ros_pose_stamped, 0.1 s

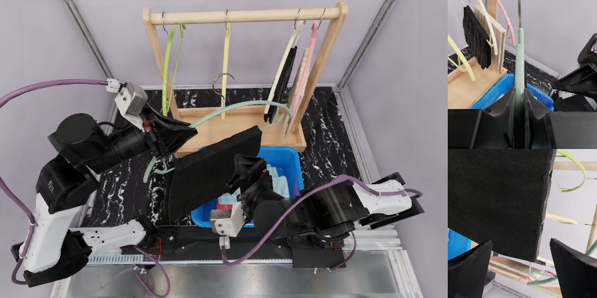R 73 -13 435, 62 67 -40, 39 18 90, 71. L 134 97 527, 51 -86 2, -84 -49 24, 11. Camera -165 22 957, 50 0 -87, -1 -100 -1
right_pose: {position: {x: 0.0730, y: -0.0125, z: 0.4351}, orientation: {x: 0.368, y: 0.752, z: 0.523, w: 0.158}}
right_gripper: {position: 0.0714}
left_pose: {position: {x: 0.1338, y: 0.0972, z: 0.5273}, orientation: {x: 0.644, y: -0.270, z: 0.576, w: 0.424}}
left_gripper: {position: 0.0113}

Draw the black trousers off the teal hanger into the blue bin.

right_gripper: {position: 0.0703}
left_pose: {position: {x: 0.1501, y: 0.0738, z: 0.5038}, orientation: {x: 0.664, y: -0.247, z: 0.514, w: 0.484}}
left_gripper: {position: 0.0000}
